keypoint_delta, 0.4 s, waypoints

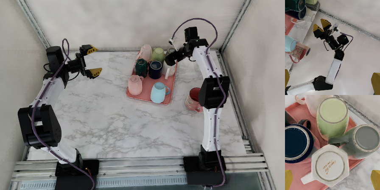R 186 814 726, -38 81 45, 74 -3 68, 92. L -198 677 579, 87 15 48, -6 -92 40, 93. Camera 967, 1 87 50, 100 -1 0

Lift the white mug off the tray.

R487562508487493481488510492 L500500500500496502500504498
